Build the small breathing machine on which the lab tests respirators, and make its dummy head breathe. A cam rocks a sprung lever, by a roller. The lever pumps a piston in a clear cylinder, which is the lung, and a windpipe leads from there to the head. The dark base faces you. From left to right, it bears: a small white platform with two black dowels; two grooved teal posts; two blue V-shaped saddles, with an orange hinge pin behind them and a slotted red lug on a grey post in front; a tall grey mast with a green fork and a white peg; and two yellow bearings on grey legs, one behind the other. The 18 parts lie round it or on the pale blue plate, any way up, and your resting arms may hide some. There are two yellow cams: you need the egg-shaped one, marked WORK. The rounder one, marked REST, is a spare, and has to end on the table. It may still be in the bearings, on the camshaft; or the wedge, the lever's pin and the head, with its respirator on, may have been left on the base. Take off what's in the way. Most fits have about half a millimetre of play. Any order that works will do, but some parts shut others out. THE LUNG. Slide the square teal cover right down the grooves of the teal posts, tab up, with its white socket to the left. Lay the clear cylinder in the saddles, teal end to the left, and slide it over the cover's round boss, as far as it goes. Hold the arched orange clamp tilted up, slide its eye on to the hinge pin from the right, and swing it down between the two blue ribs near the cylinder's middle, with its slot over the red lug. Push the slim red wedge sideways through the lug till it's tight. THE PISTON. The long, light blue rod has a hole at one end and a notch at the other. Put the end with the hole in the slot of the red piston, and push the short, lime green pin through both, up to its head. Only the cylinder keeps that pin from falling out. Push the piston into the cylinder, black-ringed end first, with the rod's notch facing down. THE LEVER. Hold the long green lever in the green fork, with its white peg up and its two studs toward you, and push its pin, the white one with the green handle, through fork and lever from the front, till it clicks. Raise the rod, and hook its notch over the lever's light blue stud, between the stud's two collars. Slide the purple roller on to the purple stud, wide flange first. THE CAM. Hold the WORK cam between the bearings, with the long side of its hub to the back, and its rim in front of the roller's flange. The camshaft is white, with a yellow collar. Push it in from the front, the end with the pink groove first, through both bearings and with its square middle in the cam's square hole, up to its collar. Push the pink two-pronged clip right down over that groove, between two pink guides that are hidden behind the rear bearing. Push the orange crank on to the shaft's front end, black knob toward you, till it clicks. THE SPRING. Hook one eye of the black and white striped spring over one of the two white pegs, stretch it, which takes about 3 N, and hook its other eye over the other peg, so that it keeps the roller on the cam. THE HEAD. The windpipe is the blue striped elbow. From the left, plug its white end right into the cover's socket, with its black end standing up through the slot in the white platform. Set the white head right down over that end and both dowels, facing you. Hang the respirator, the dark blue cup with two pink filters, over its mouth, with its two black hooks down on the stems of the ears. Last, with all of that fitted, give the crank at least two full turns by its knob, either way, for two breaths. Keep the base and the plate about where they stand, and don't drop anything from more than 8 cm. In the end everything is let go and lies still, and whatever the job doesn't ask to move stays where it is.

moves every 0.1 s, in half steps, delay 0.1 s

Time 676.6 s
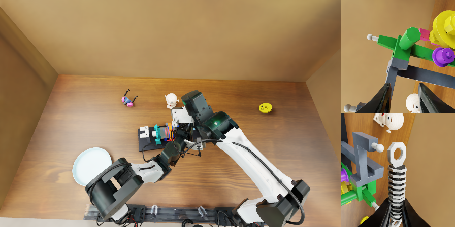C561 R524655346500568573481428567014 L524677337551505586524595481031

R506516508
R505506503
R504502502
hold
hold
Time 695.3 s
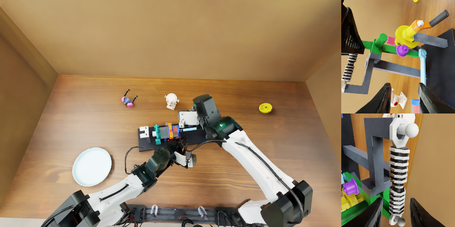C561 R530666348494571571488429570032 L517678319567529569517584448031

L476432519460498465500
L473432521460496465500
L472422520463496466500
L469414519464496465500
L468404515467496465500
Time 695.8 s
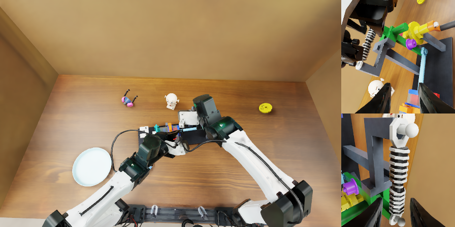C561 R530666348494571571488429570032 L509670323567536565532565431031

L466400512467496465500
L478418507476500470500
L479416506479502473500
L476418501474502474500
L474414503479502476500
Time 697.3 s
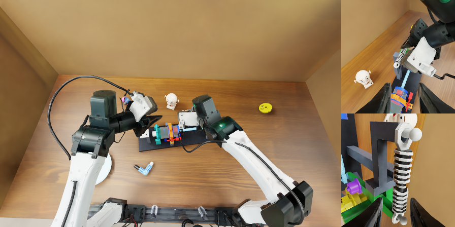C561 R529665346493571570487430570032 L490633326578542545549503413031

R501424469512504516500 L496498518488510489500
R498444456501506517500 L493498521487508490500
R477462439489508524500 L494498518491508492500
R461466434486512534500 L496496514498506494500
R468472454491512530500 L498488507503506495500
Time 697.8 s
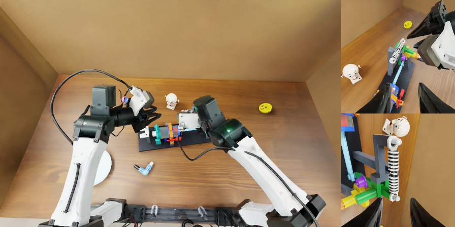C561 R526655336488573568495431573032 L489636329581544538546489412031

R465492459488512527510 L499486506503504495500
R461512457482512522510 L498488507503504495500
R448528447476510521505 L498488507502504496500
R460522465482508519500 L498490507
R459526461481510518500 L500496503
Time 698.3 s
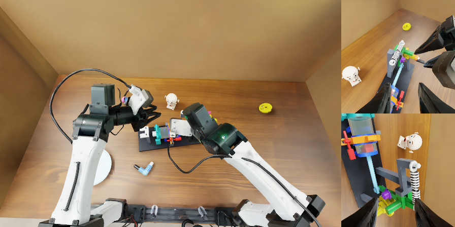C561 R517658327482578560506440580041 L489634329583542537545489411031

R457528450477510516500
R450530440474508516500
R448532441472510517500
R450532440472512517500
R451532442473514514500
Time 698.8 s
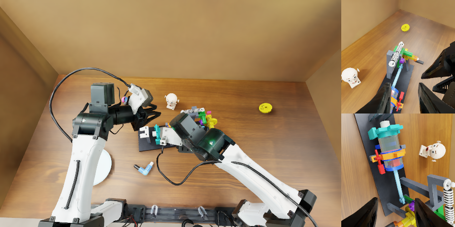C561 R509664317479585549512453587041 L489634329583542536544489411031

R453538440470516511500
R453540440469516509500
R454540442471516508500
R452544443471518505500
R452546443470520504500
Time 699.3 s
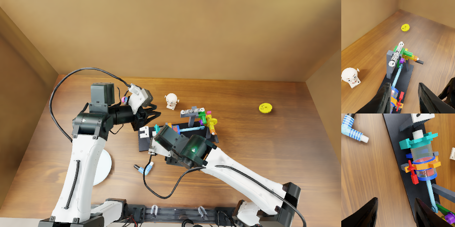C561 R499673303480593532520472594041 L489634329583542536544489411031

R456546448471522502500
R456548451472524500500
R454552455472526500500
R456550461474524500500
R452552472477526500500
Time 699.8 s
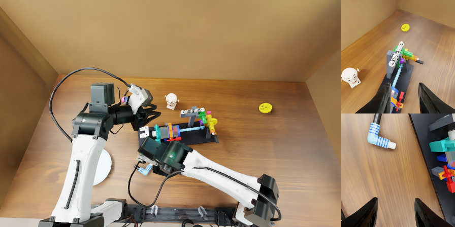C561 R490684293486597517531488594041 L489634329583542536544489411031

R444552478480526503500
R441556483480526503500
R434556491485526507500
R429552500490524513500
R431544503493522513500
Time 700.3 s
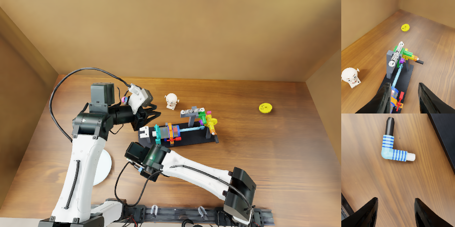C561 R479694291486599510543497590041 L489634329583542536544489411031

R457528501495516509500
R465526505497514510500
R468526508500512510500
R471534508501510507500
R482536504500508503500
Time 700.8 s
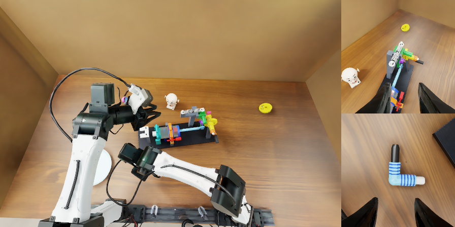C561 R469700293479597511553502585041 L489634329583542536544489411031

R491536502
R498534501
R504538499
R509544498498500494500
R510544497498500494500
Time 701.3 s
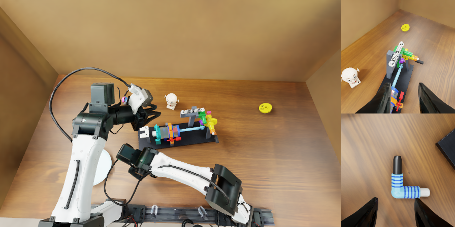C561 R465703294476596512554503584041 L489634329583542536544489411031

R510544500498500494500
R512538498497500492500
R513534497497500492500
R513528497498500494500
R512522498
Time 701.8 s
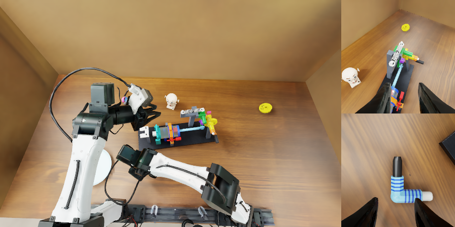C561 R465706294477596512554503584041 L489634329583542536544489411031

R512522498
R512522498
R512520498
R507514499
R504506502
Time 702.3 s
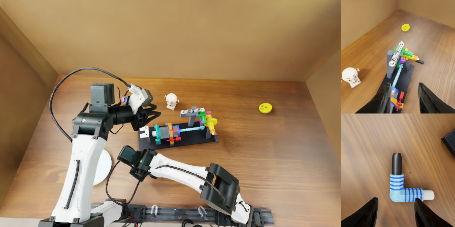C561 R466708293478597511554502584041 L489634329583542536544489411031

hold
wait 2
R494520499500496500500
R489536499498494501500
R493536495497494500500
R495536494496494498500
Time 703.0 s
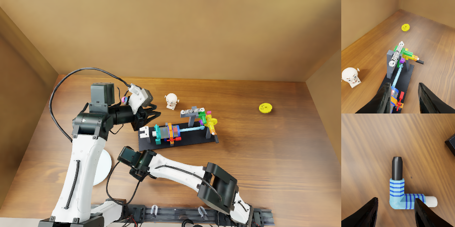C561 R465713294478597511554502584041 L489634329583542536544489411031

R492528496
R493520498
R499520498
R498516501
R498516504
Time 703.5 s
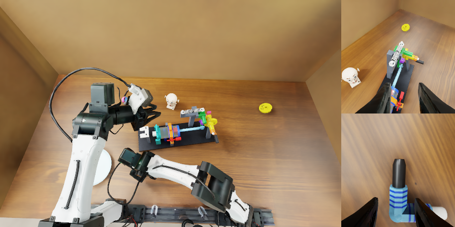C561 R464717294478597511553503585041 L489634329583542536544489411031

R499518506
R499518506499500498500
R501514504
R500512503
R497508502501502502500
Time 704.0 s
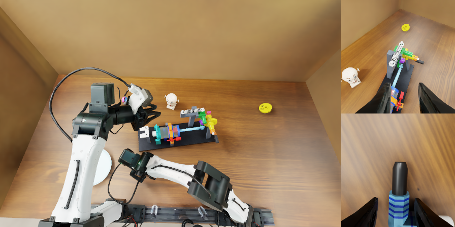C561 R464720294478597510552503585041 L489634329583542536544489411031

R498506501500502500492
R504504502500502497492
R504502502
R502500503
R502498503
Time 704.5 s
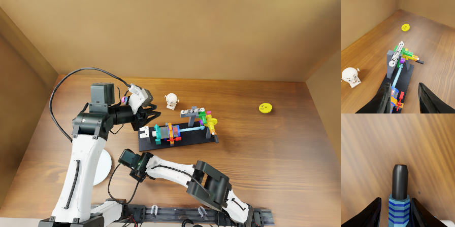C561 R463721294478597510552503585034 L489634329583542536544489411031

R502498503
R500498503500502500493
R498496504501502502493
R497496502
R497496502
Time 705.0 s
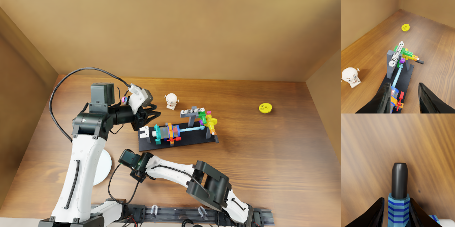C561 R464722294479597510553503585028 L489634329583542536544489411031

R497496502
R498496504
R497496502501500502481
R498496501501500502481
R498496501501500502489
R498496501501500502490
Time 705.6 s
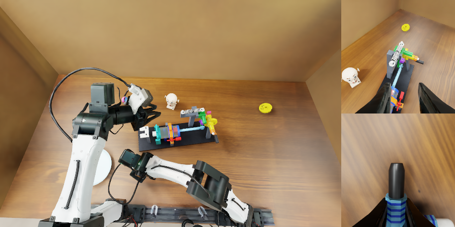C561 R464722294479597510553503585020 L489634329583542536544489411031

R498498501501500502490
hold
hold
hold
hold
